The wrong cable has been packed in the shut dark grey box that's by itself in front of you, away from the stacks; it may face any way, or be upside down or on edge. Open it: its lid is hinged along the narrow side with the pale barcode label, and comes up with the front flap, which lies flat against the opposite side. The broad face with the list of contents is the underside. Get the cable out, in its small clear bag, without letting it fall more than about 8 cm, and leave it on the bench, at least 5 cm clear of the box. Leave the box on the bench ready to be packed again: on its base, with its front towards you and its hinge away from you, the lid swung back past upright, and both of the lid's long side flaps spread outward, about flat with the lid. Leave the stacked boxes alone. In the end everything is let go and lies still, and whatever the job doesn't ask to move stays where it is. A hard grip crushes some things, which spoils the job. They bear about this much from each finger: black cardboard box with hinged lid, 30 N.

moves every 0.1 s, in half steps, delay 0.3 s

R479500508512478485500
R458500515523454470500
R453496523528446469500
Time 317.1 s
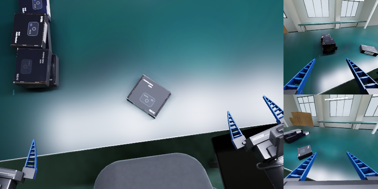C579 R567719287462524589592498540101e573688164 L414722265515524596599499485101e442690146

R453496525528446469500e571530570
R453498523528446467500e572524577
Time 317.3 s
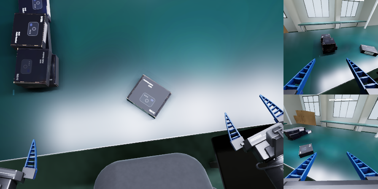C579 R563720288450522584583485553101e576690168 L414722265515524596599499485101e442690146

R451500521528446467500
R451502521528446467500
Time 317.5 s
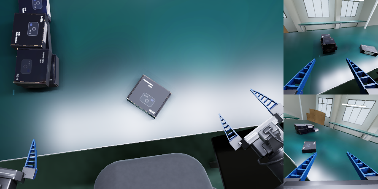C579 R558720290437521575569470566101e583694175 L414722265515524596599499485101e442690146

R451502521528446467500
R452504519528446467500
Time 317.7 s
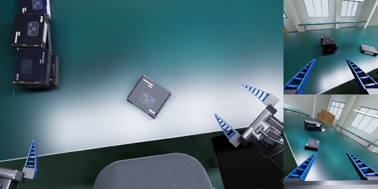C579 R553720291426523563550455574101e590696183 L414722265515524596599499485101e442690146

R452504517528446467500
R452506515528446467500
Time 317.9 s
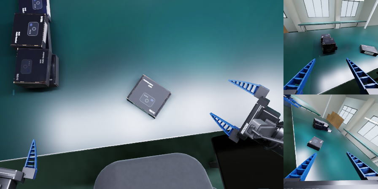C579 R548721293418527550529443577101e595697192 L414722265515524596599499485101e442690146

R452506515528446467500
R452510513528444465500e542462611
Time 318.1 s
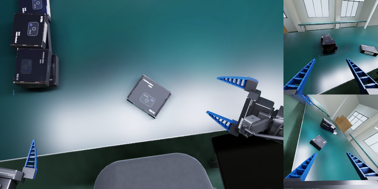C579 R543722294413533537506433574101e600697202 L414722265515524596599499485101e442690146

R452510513530444465500e538452613
R455512509528446465500
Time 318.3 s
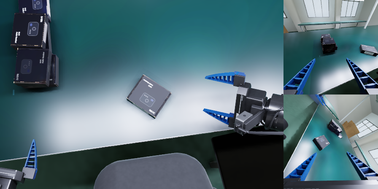C579 R539723295412541523484427566101e604695213 L414722265515524596599499485101e442690146

R453514509528446467500
R452512511528444467500
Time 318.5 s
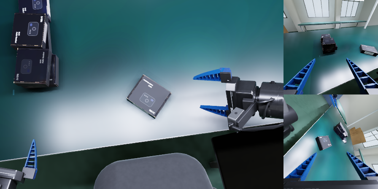C579 R534724297414550510462424553101e607692224 L414722265515524596599499485101e442690146

R452514511528444465500e487448613
R452512511530444465500e480442608
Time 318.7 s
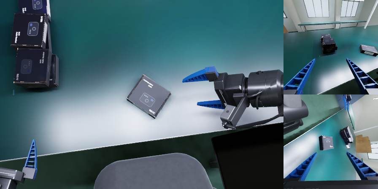C579 R530726297420560500444425536101e607689235 L414722265515524596599499485101e442690146

R459518507528444465500
R455518505528444467500
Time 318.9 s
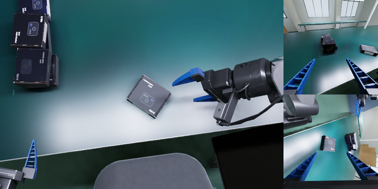C579 R525728298429569490430430516101e605685246 L414722265515524596599499485101e442690146

R451516505528446467500e440468588
R451516505528446467500e434462583
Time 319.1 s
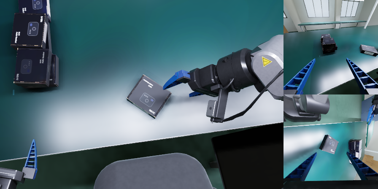C579 R521731298441580485420440495101e602681256 L414722265515524596599499485101e442690146

R455520505530444467500
R451522503528442467500
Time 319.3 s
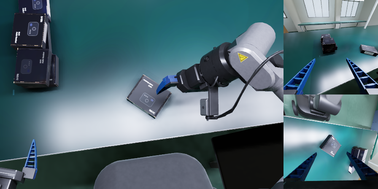C579 R517733299455587483417451474101e596679265 L414722265515524596599499485101e442690146

R452522501528444467500
R455522503530444465500
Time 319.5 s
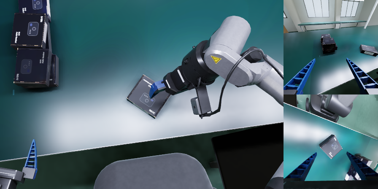C579 R513735299469594485419466453101e588676272 L414722265515524596599499485101e442690146

R458524501528444465500e400442551
R474512501516466480500
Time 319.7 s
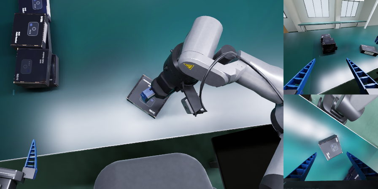C579 R508738299483598490427480435101e579672279 L414722265515524596599499485101e442690146

R492500503507490493500
R502498504
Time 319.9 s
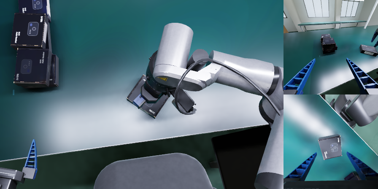C579 R504741299497600497440496420101e571668283 L414722265515524596599499485101e442690146

hold
hold
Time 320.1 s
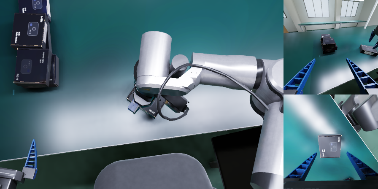C579 R502741299500600500444499417101e567665285 L414722265515524596599499485101e442690146

hold
hold
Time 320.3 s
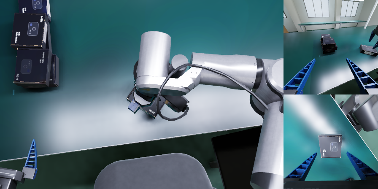C579 R503741300500600500444500417101e567665285 L414722265515524596599499485101e442690146

R504526502
R510550503
R510564497
R506562497e496502502
R502552496e491488505
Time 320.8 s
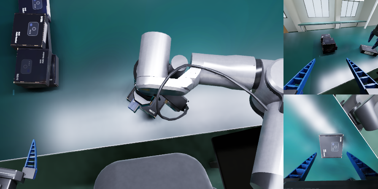C579 R503745301500600501444500417101e567667285 L414722265515524596599499485101e442690146

R506538503
R502518502500500500495
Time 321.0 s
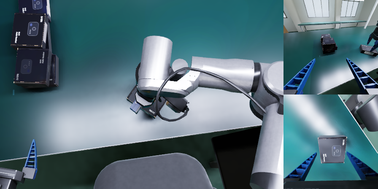C579 R503752300499600500444499417101e567668285 L414722265515524596599499485101e442690146

R500506498500500500495
R500502498500500500492
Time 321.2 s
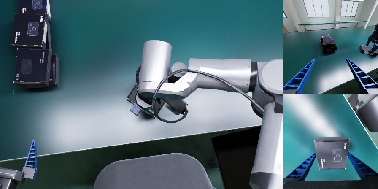C579 R504756300500600500444500417101e566667285 L414722265515524596599499485101e442690146

R500502498500500500492
R500502498500500500492
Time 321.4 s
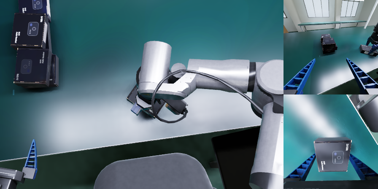C579 R504756300500600500444500417097e566668285 L414722265515524596599499485101e442690146

R500502498500500500492
R500500498500500500495
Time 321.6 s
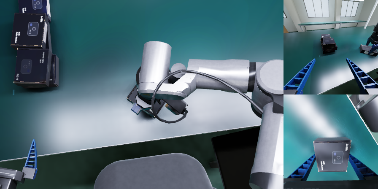C579 R504756300500600500444500417093e566668285 L414722265515524596599499485101e442690146

R500500498500500500495
R500502500500500500506
